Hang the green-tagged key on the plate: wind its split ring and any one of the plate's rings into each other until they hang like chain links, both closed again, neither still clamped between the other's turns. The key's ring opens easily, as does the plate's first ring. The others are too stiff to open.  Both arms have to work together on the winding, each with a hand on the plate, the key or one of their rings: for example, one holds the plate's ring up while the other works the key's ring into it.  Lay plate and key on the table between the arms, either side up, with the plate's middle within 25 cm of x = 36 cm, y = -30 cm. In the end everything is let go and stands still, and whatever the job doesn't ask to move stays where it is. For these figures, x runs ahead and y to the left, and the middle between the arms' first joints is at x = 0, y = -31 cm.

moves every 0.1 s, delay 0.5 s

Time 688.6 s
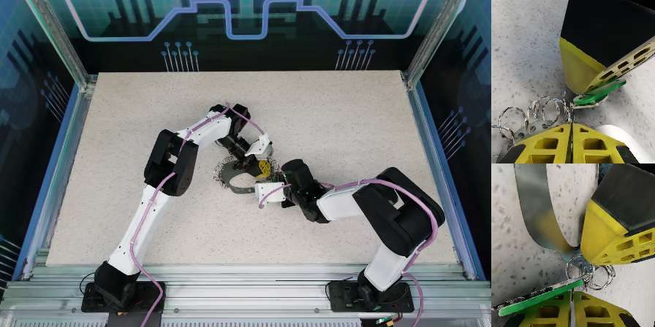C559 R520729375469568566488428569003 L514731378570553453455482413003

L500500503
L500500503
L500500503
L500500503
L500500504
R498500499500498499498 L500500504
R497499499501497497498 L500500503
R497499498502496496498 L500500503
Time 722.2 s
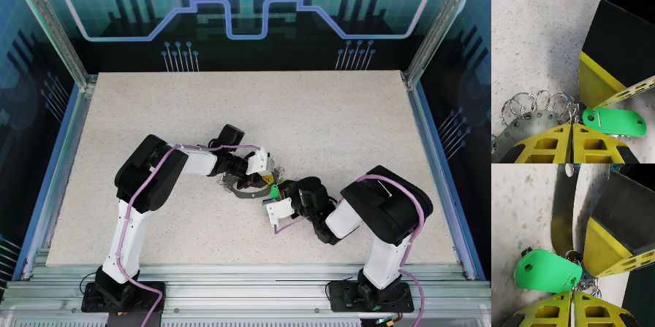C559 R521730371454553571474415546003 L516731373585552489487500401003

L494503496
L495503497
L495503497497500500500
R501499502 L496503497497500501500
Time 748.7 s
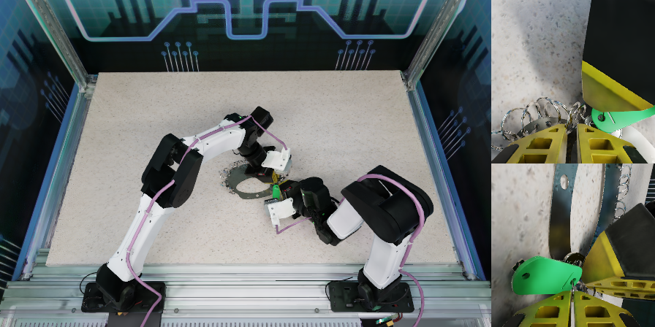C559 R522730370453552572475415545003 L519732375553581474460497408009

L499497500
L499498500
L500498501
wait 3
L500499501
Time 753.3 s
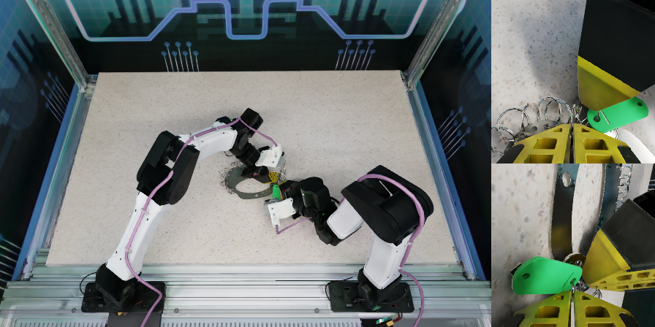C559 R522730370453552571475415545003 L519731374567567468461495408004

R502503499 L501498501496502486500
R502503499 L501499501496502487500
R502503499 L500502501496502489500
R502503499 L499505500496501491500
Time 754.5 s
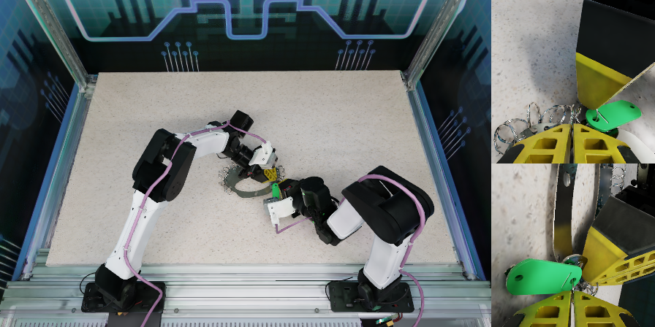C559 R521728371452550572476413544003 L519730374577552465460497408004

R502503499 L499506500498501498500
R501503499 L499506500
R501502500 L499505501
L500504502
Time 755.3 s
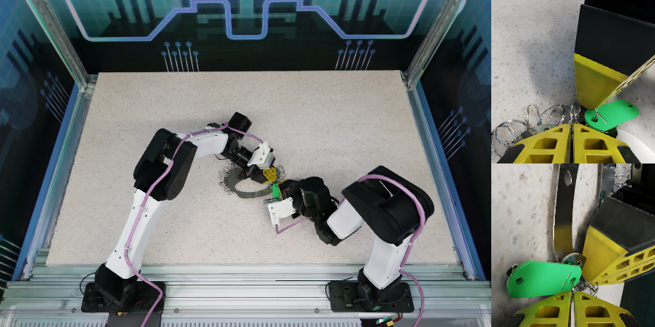C559 R521729371452551572475414545003 L519730374580546462459496409004

L499503502
L499502501
L499502501
L499502501
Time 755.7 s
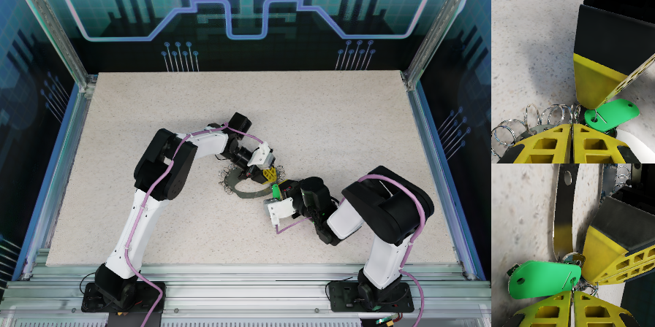C559 R521729371453551572475414545003 L519731374580546462458497409004

L499502501
L499502501
L499502501
L499502501
L499502501
L499502501
hold
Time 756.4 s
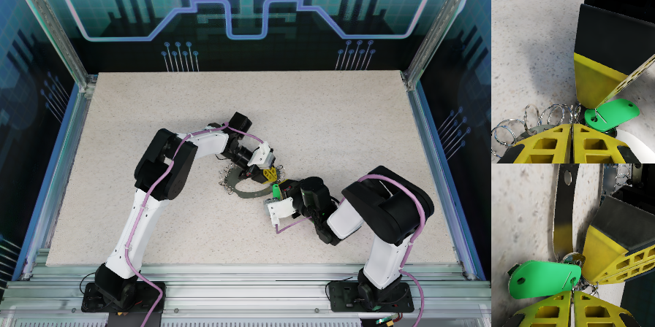C559 R522729371453551572475414545003 L519731374580546462458497409004

hold
hold
hold
hold
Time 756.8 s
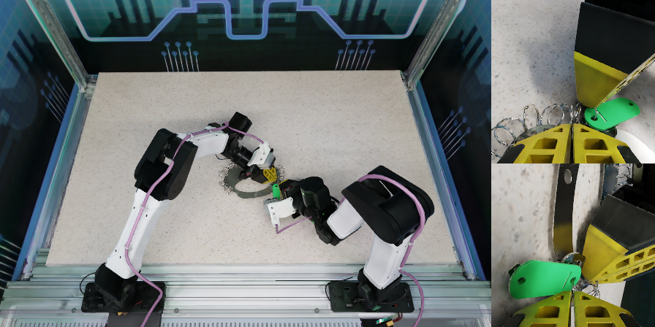C559 R522729371453552572475414545003 L519731374580547462459497409004

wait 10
L499500501
L498500501
L498500501500500500514
L498500501500500500511
L498499501500500500506
L501499497
L503499494
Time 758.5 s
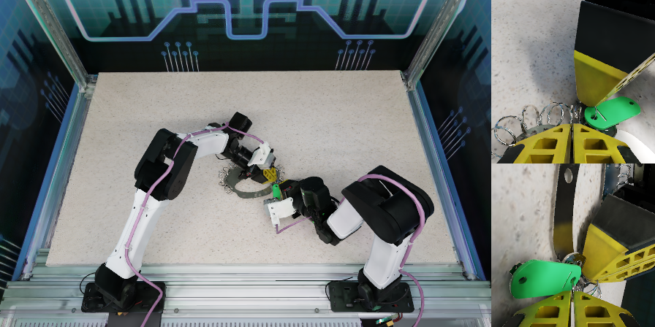C559 R522730371453552572475414545003 L519731374579547462459497409004

L503499494
L501502494500502502500
L499504495501501505500
L497504496502500508500
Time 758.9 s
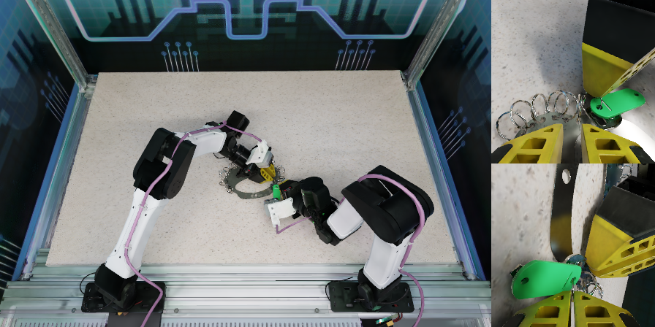C559 R522730371454552571474415546003 L517731376580548464460497408015

L496504496502500510500
L496503497503500512500
L496503497504500514500
L495503497505499514500
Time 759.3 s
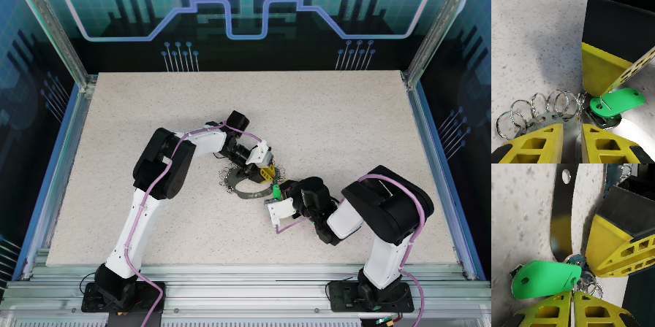C559 R522730371454552572474415546003 L517731376580548464460497408015

L495502497505499515500
L495502497505499515500
L495501497504499514500
L494500497504499514500
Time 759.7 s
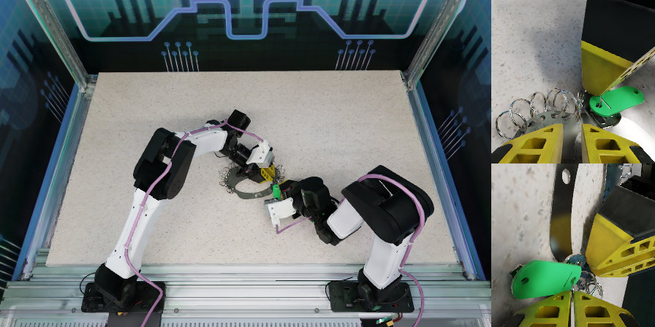C559 R522730371454552572474415546003 L517731376577552464460496409015

L494500497505499514500
L495500497505499514500
L495499497505499514500
L495499497504499514500
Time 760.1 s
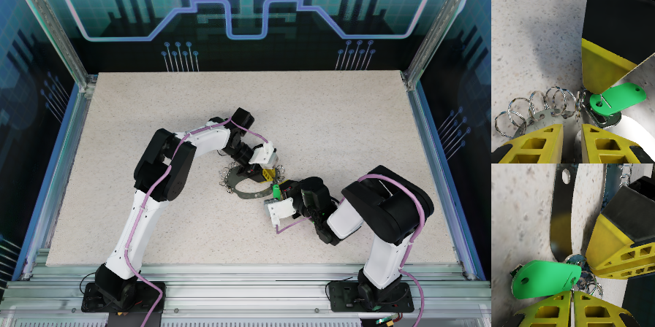C559 R522730371454552572474415546003 L517731376572561466460497408015

L495498497504499513500
L495498497504498513500
L495497497504498513500
L496497497504498513500
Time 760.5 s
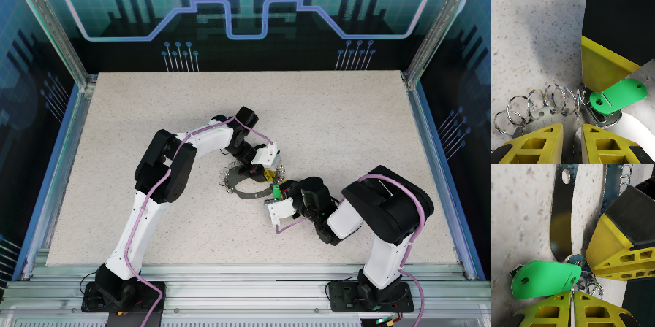C559 R522730371454552572474415546003 L517732376566568469460497408015

L496496496504498514500
L496496496504498513500
L497495496504498512500
L498494496503498511500
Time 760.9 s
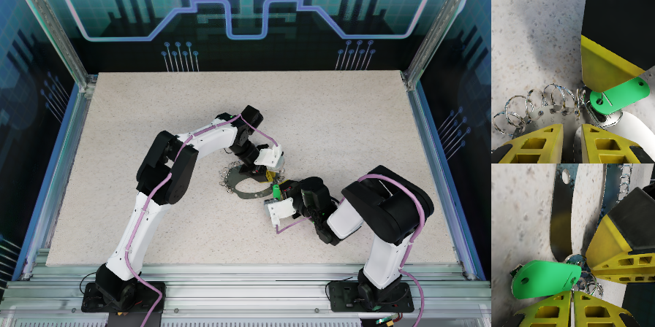C559 R522730371454552572474415546003 L517732376559575472460498409015

L499493496503498510500
L503492496503498506500
L507492497502499503500
L507491497
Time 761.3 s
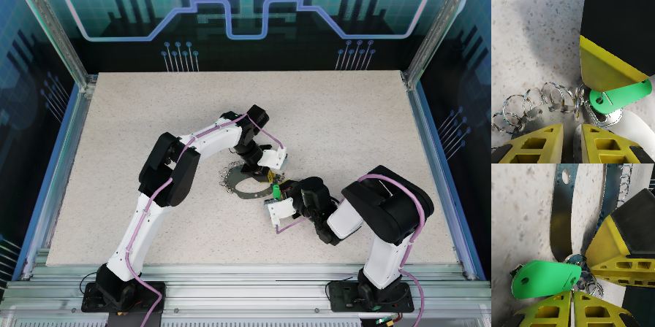C559 R522730371454552572474415546003 L516732376551582475459498409015

L506491498
L504494497
L504495497
L504495497
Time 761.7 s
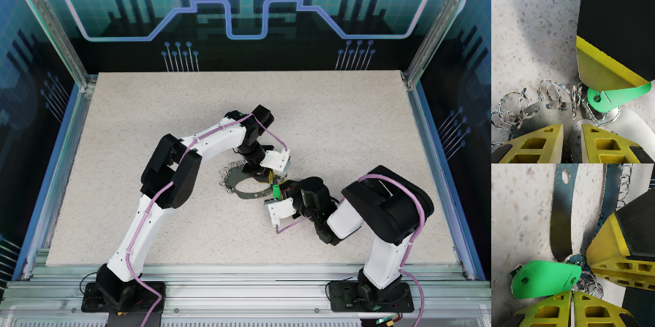C559 R522730371454552572474415546003 L516732375544587478460498409015

L504494497
L504495497
L503495498
L502495500
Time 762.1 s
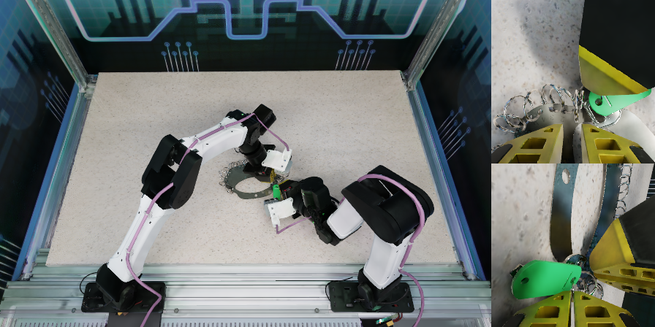C559 R522730371454552572474415546003 L517731376544587479459498409015

L501495502
L501495502
L500496501
L500497501
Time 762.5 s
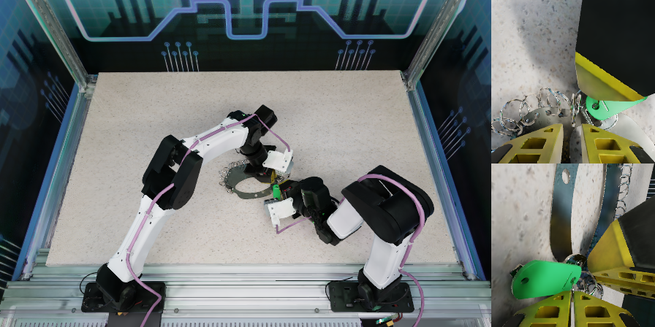C559 R522730371454552572474415546003 L517731375543587478460497408015

L500497501
L500497501
L500497501
L500497501
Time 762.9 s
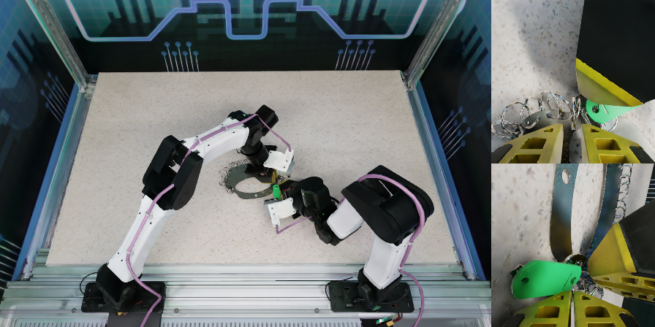C559 R522730371454552572474415546003 L518731375544587479461497408015

L500498501
L500499500
L499500500
hold
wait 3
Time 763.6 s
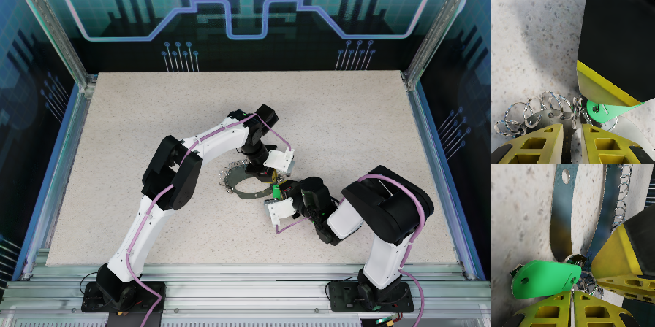C559 R522730371454552572474415546003 L518730375544587479461498408015

L498502499501500502500
L498503498501499504500
L498503497501499505500
L499503495501500505500
L501503494501500506500
L502502494501500506500
L504501496501500504500
L506501498
L505502499
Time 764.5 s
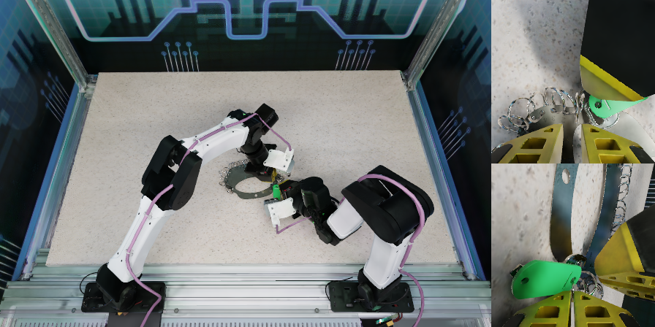C559 R522730371454552572474415546003 L517730375542589481461499408015

L504503499
L503504499
L503504498
L503504498
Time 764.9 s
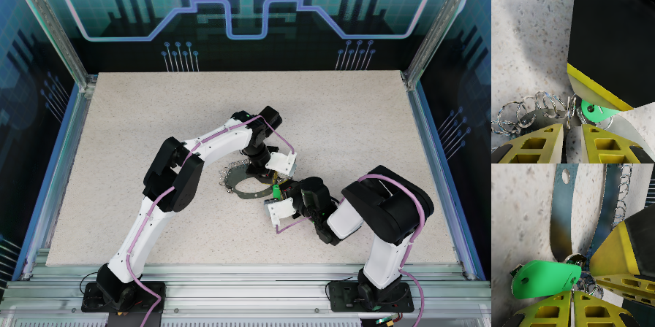C559 R522730371454552572474415546003 L517730374538591482460498408015

L502506498
L500507498
L499508499
L499507500
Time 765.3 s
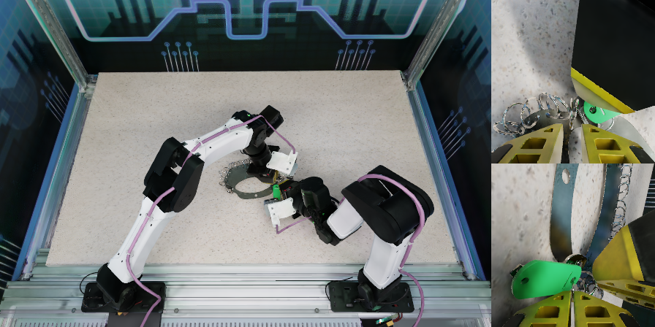C559 R522730371454552572474415546003 L518729374538591483460499408015

L499507500
L499508499
L498509499
L498508499
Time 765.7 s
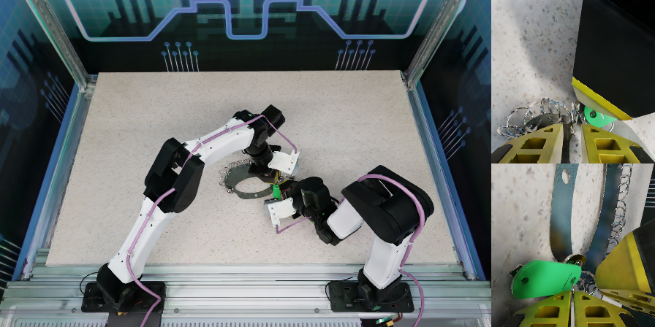C559 R522730371454552572474415546003 L519728374538591483461499408015

L499506499
L499503499
hold
hold
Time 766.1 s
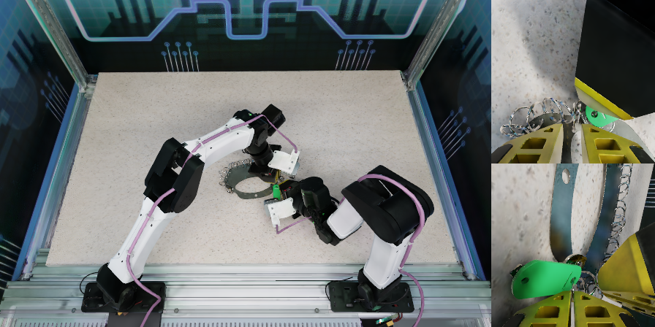C559 R522730371454552572474415546003 L519728374538591483461500408015

hold
L500500500501500500495
L500500500501500500495
L500500500501500500494
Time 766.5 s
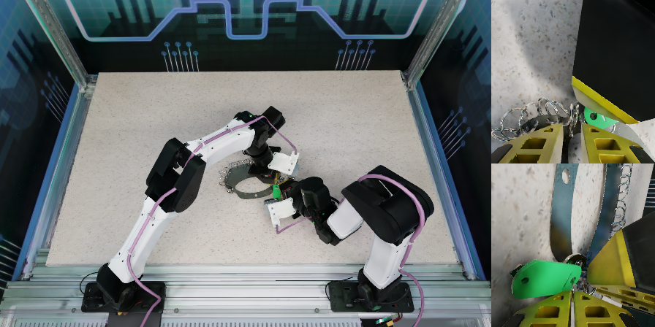C559 R522730371454552572474415546003 L519730374537591482461498408015

L500500500500501500495
L500500500500501500495
hold
hold
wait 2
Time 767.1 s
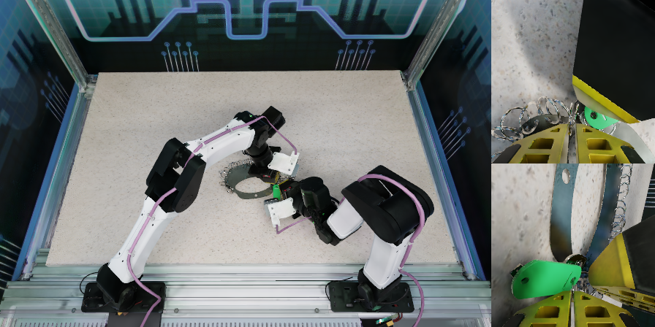C559 R522730371454552572474415546003 L518730374537591482461498408006

L500500499500500500505
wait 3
L503498500500501496500
L507497501499502492500
L507497501498502489500
L506496501497502486500
L506496499496502485500
L505496500496502485500
L505496500497501486500
L504495500497501486500
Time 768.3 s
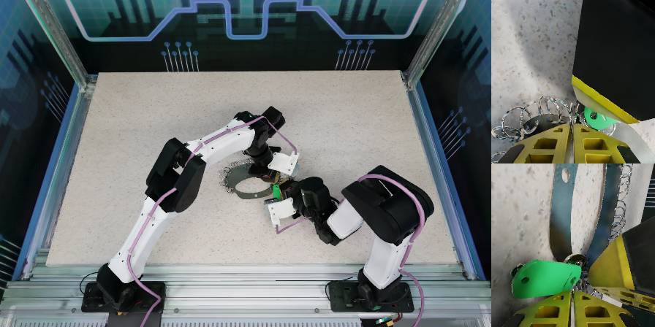C559 R522730370454552572474415546003 L519730374538591482460498408004

L503495500497501486500
L503495501497502486500
L503495500497502486500
L502495501498501486500
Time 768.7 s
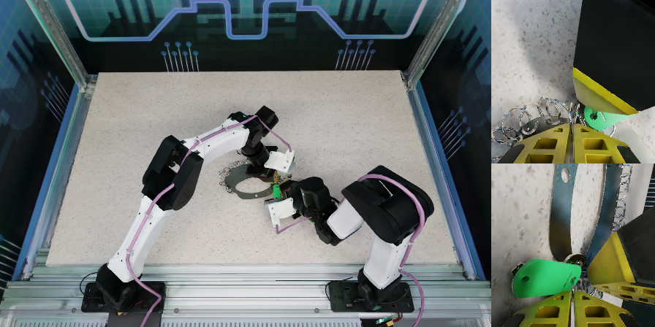C559 R522730371454552572474415546003 L519731374547585477460497408004

L502494500497501485500
L502494501498501486500
L501494501498501487500
L501494501498501487500
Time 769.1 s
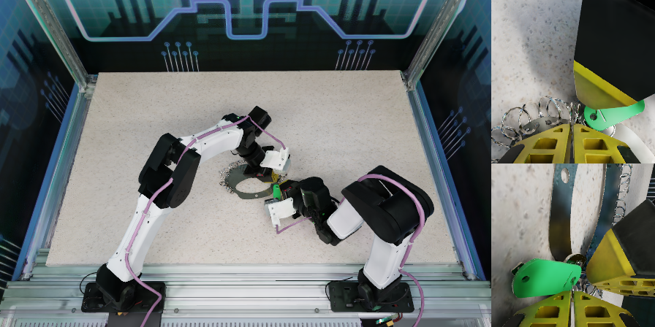C559 R522730371454552572474415546003 L519731374556579474460497408004

L501494501498501486500
L501493501497501486500
L501493500496501485500
L501493500496501485500
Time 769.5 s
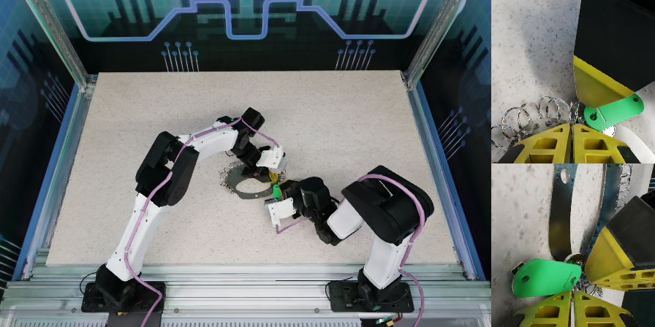C559 R522730371454552572474415546003 L519731374564571470460498408004

L501493500495501484500
L501494500494501484500
L500494500493501485500
L499495499493501485500
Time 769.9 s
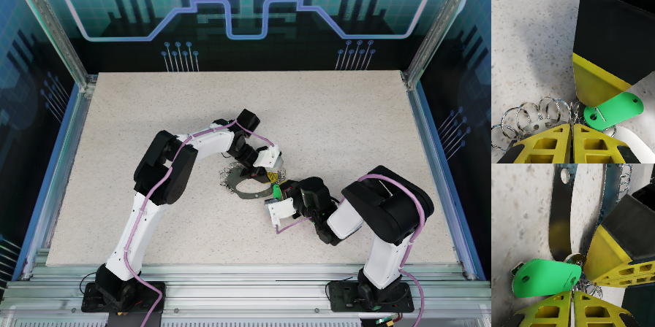C559 R522730371454552572474415546003 L519731374570564469460499408004

L497497498494500489500
L496500498494500491500
L497499499495500493500
L497499499495500494500
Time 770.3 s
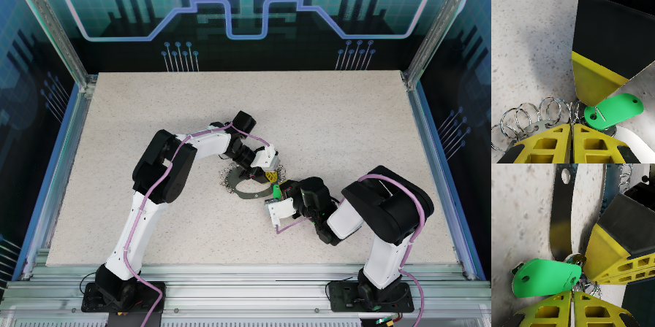C559 R522730371454552572474415546003 L519731374575557467460500408004

L497499499495500495500
L496499499495500495500
L496499499495500496500
L497499499495500496500
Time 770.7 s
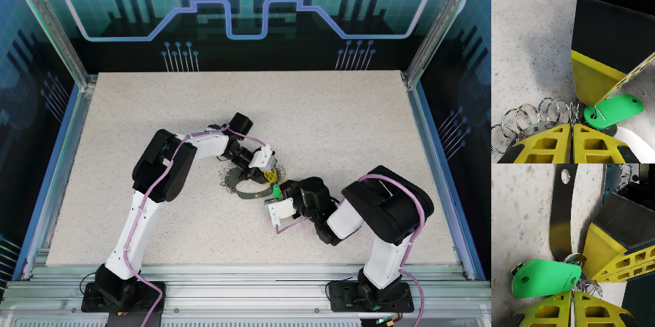C559 R522730371454552572474415546003 L519731374578552466459501409004

L497499499496500496500
L498499499497500497500
L498499499
hold
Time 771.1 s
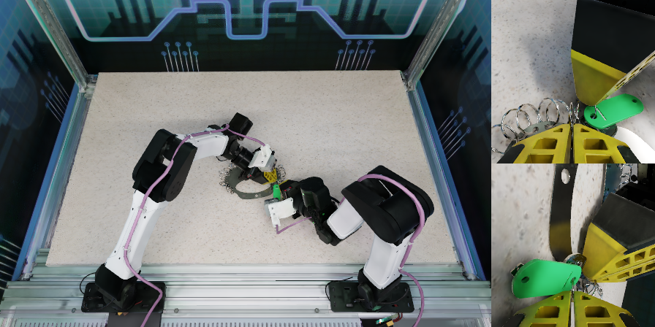C559 R522730371454552572474415546003 L519731374579551465459501409004

hold
hold
hold
hold
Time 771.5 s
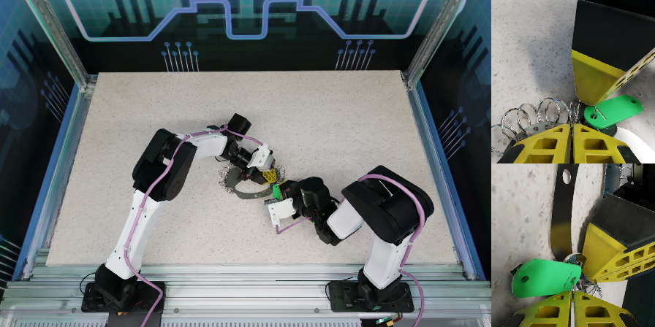C559 R522730370453552571474415546003 L518731374580548464459500409004

hold
hold
hold
hold
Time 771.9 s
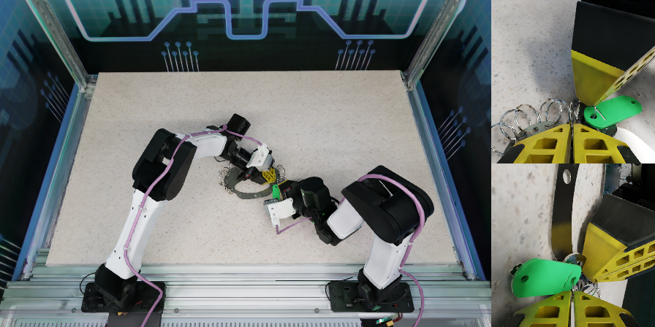C559 R521730370453552571475415545003 L518731374581546464459500409004

hold
hold
hold
hold
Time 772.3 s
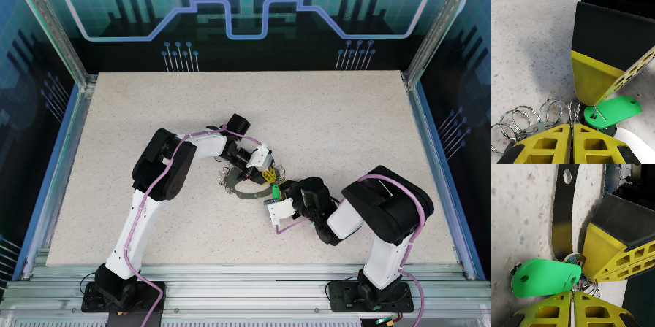C559 R521730370453552571475415545003 L518731374581546463459499409004

hold
hold
L500500500500499501490
hold
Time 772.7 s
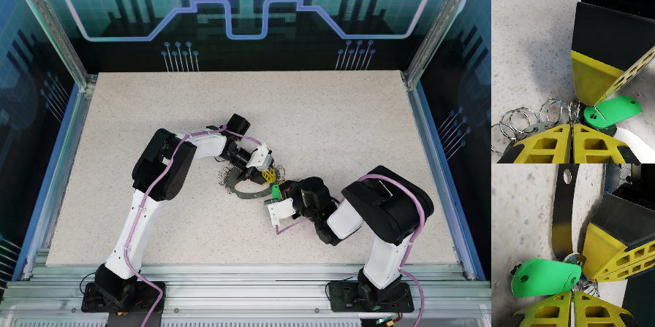C559 R521730370452552571475415545003 L518731374581546463459499409004

hold
hold
hold
hold
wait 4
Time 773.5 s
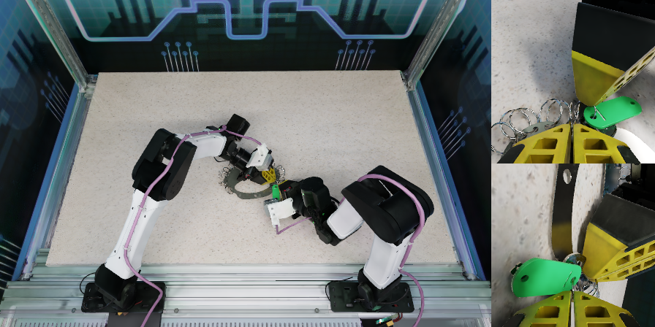C559 R521730370453552571475415545003 L518731374581546463459499409004

hold
hold
hold
hold
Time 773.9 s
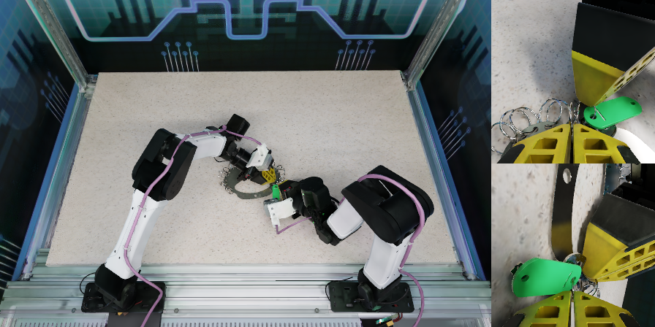C559 R521730370453552571474415546003 L518731374581545464460499409004

L499500500501500501514
L499500500501500501512
L500499500501500501508
R498500498 L501499502
R497500498 L501500502
R497500498 L501499502
R497500498 L499502502503500504500
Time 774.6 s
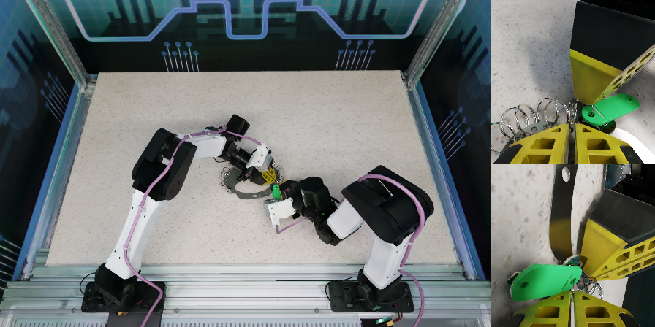C559 R522730371454552572474415546003 L518731373581545463460498408010

R497500498 L497504501503500506500
R498500498 L496504502504500509500
R498500498 L496504503506501510500
R499500499 L497504504507501511500
R499500499 L498503505508501511500
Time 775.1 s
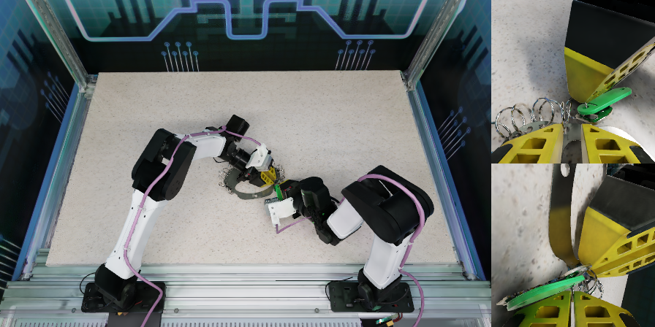C559 R522730371455552572474415546003 L518731373581546463460497408015

R498500499 L499503505508501510500
L499502505508501510500
R499500499 L499502505508501510500
L499501505508501510500
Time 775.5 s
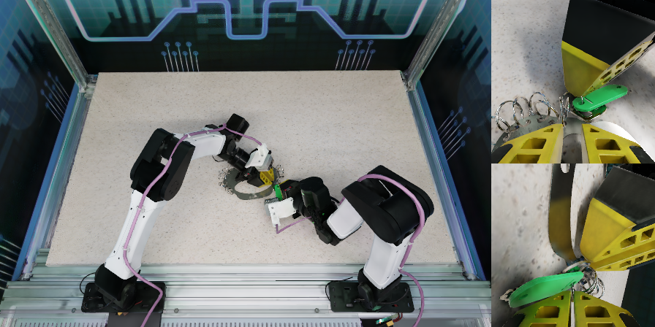C559 R522730371455552572474415546003 L516731373578551464461494408015

L500500506509501510500
L500499506509502510500
L501499506508502510500
L501499506508501510500
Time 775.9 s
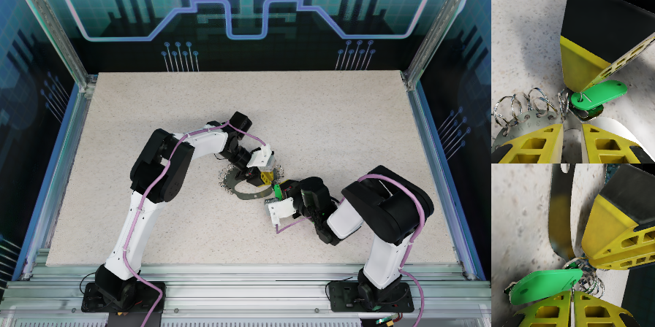C559 R522730371455552572474415546003 L515731373573560466462493408015

L502498506508502509500
L502498506508502508500
L502497505508501508500
L503497505508501508500
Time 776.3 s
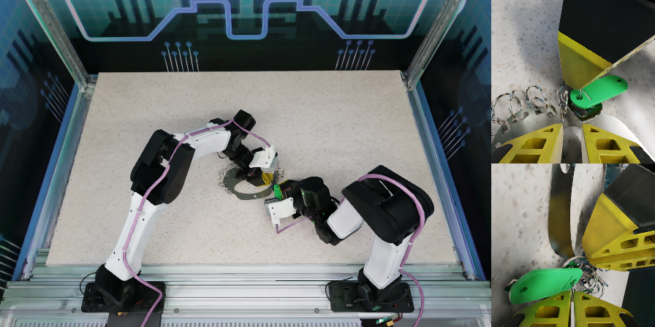C559 R522730371454552572475415546003 L515732373566568468462493408015

L503496505508501508500
L504496505508501509500
L504495505507501509500
L505495505507501508500
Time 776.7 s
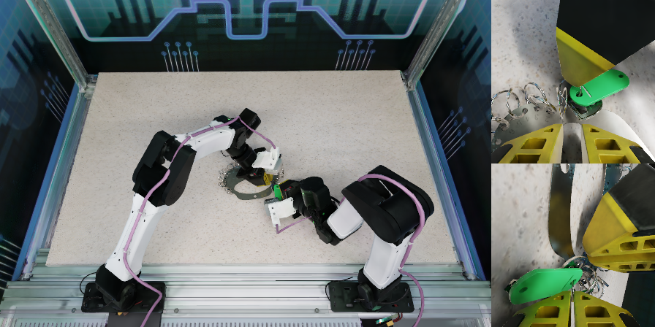C559 R522730371454552572475415546003 L514732373558575470462493408015

L506494505506501507500
L509493506506501506500
L512493506507501505500
L513495505506501504500
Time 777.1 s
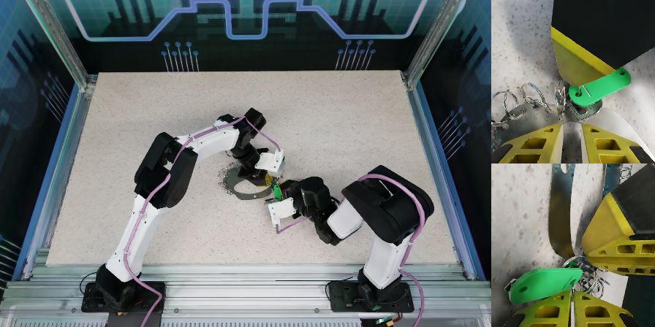C559 R522730371454552572475415546003 L514732373550582474462494408015

L513498503505501504500
L514498504505502503500
L516499505504502500500
L518501505503502497500
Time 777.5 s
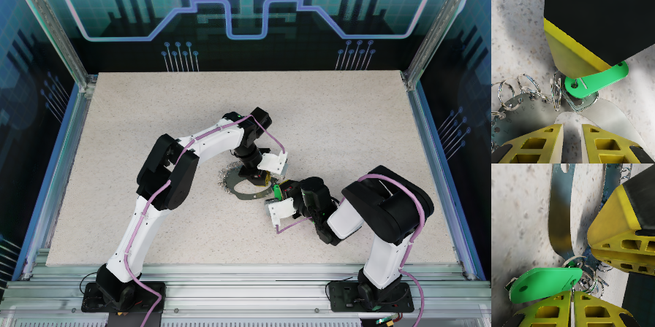C559 R522730371454552572475415546003 L513731373540589478463494407015

L516505504502502496500
L515506505501502496500
L515506505501502496500
L515506505501502496500
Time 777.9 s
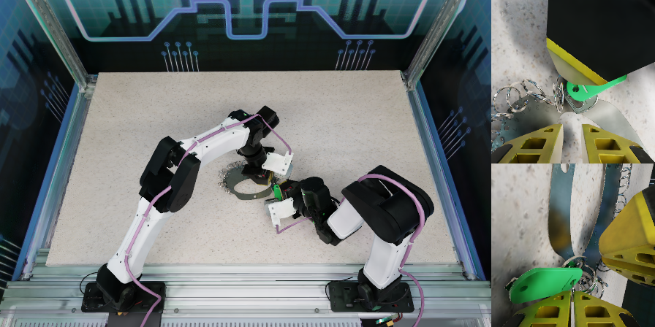C559 R522730371454552572475415546003 L514728373534592482462496407015

L514506504501502496500
L514506504501502496500
L513505503501502496500
L511502503501501496500
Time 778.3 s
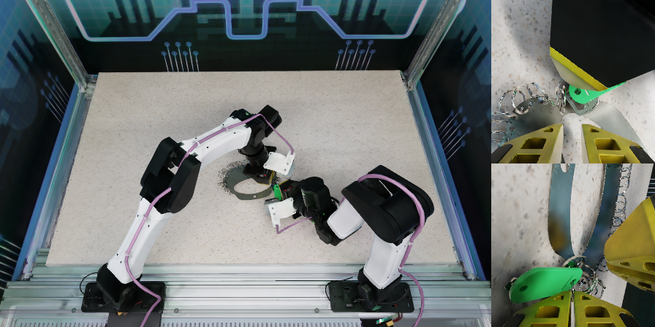C559 R522730371454552572475415546003 L514728373533593483462496408015

L509499503502501496500
L508497504502501496500
L506497503501501496500
L504497502
